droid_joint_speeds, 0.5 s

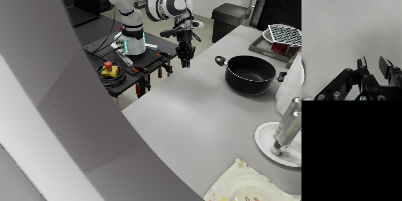R joints -20 -5 9 -160 -95 167 13, 403 -53 164, 36 -31 -88, -84 30 -45, 26. Camera 891 -884 783, -49 57 -67, 76 65 0

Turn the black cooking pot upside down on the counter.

[0.17, 0.03, 0.16, 0.02, -0.19, -0.07, 0.26, 0.70]
